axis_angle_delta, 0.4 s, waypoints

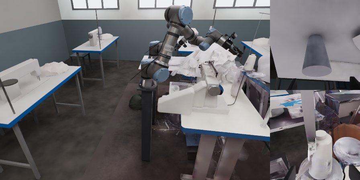R 730 -148 382, 78 -37 -50, -42 -91 0, 87. L 240 968 105, -68 -19 -71, 26 -97 0, 87. Camera 144 -1607 812, -17 86 -48, 98 18 -2

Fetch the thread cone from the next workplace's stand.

right position: 0.0 0.0 0.0; gripper: 8.8
left position: -3.8 0.1 -4.1; rotation: 0.66 0.61 0.44 0.1; gripper: 8.7
